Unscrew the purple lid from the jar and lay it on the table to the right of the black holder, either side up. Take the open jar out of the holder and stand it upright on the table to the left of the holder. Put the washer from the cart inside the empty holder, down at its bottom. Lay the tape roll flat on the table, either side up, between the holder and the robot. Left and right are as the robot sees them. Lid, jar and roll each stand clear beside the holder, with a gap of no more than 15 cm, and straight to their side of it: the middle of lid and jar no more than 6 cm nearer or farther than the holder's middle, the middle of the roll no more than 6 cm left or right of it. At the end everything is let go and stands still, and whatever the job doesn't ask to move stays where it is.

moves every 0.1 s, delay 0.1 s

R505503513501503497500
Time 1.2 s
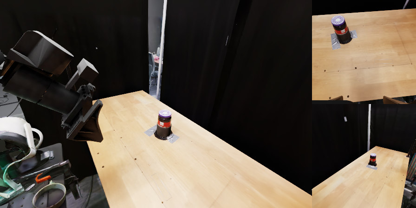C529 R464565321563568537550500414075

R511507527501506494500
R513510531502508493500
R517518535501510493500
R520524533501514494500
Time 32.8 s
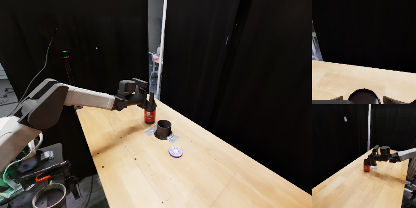C529 R500592418568519570572499431074

R499488501
R500473502
R494460495
R487454488
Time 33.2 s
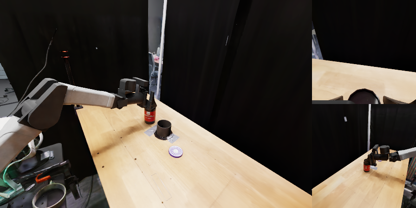C529 R500590418568521570572498431074

R477461477
R470468470
R476483479
R475491481501502503500
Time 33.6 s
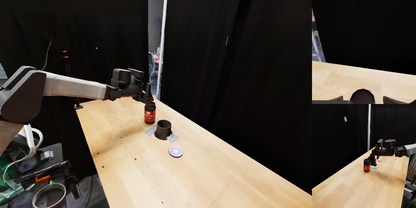C529 R493578410567523570573498431074

R474496479500504505500
R470499473499506508500
R467497472498509512493
R465499471496512515493
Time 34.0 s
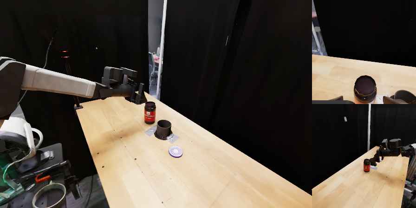C529 R486578405567528568571500430071

R472505475496511514500
R470516472493512517500
R468526467490514520495
R475527471491512517500
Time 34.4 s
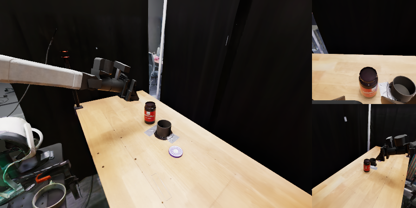C529 R476575400569539561564507423065

R471524469490513518494
R468522467490514520500
R474516472492512516500
R471510473493512516500
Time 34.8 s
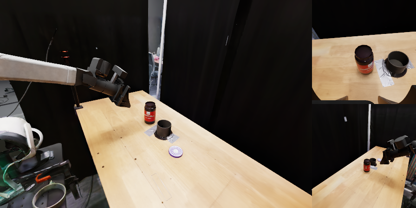C529 R468582393566555550556508417057

R470504473494514517500
R476497478497512513500
R473497476496513514492
R469500473495514516492
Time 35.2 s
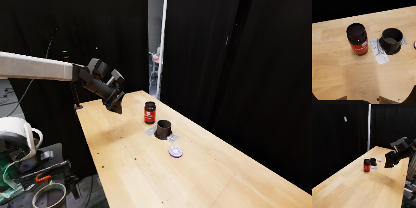C529 R459586387561569539546510412055

R476499479496511512500
R472502477494512514500
R468504474494513516495
R474501480496511513500
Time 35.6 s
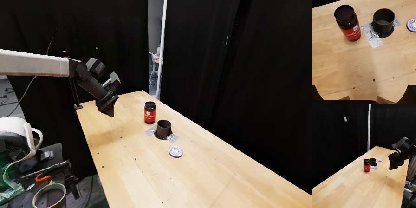C529 R451588379553580527534509406048

R469505478495511515494
R464506476494512518500
R470502483496510515500
R467504482496510516500
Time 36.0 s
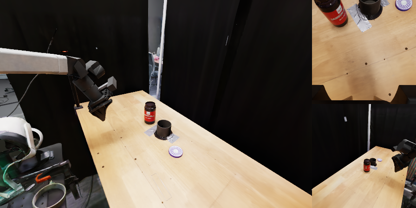C529 R444590373546587516525505403041

R463507480496511518500
R468508483497510516500
R464510480496509518493
R460514477495509520493
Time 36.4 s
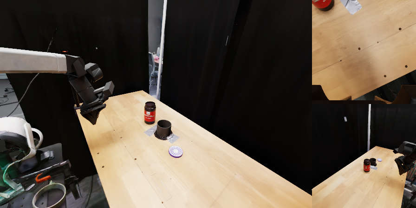C529 R436592368533594508514503401037

R463514477495508518500
R460516475495508519500
R459516476496508520500
R460515477497507519500
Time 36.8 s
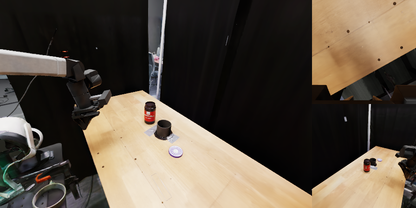C529 R427596362520598501508499400035

R459517478498505520500
R461518480500504519500
R464517482501504518500
R471514490503504515500
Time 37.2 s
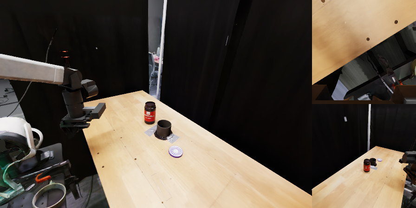C529 R414602351499600493505493400035

R478512497505503512500
R483510501506503509500
R486509501506503507500
R488508502505503506500
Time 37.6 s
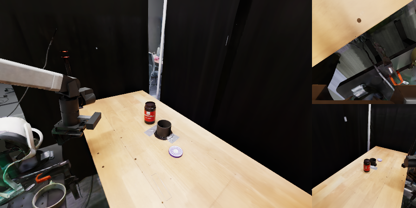C529 R409605349489599493505493400035

R490507502505503505500
R492507503505503505500
R492507502505503505500
R492507501505502505500
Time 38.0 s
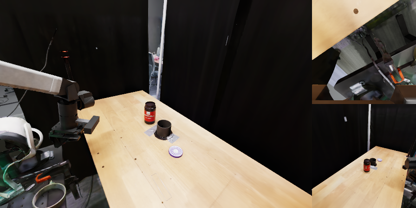C529 R406607347484599493505494400035

R493506502504502504500
R495504503504502503500
R497503504504502501500
R498503504504502501500
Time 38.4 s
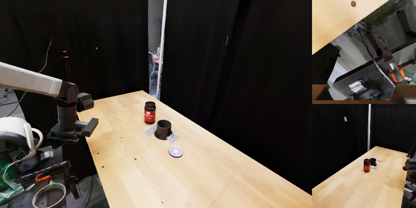C529 R404608347481598494505495400035

R498503503504502501500
R499503504504502501500
R499503504504502501500
R499502504503502501500
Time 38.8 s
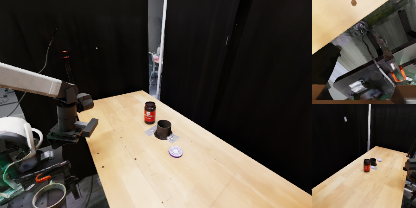C529 R404608347481598495505496400035

R500501503
R501500502
hold
hold
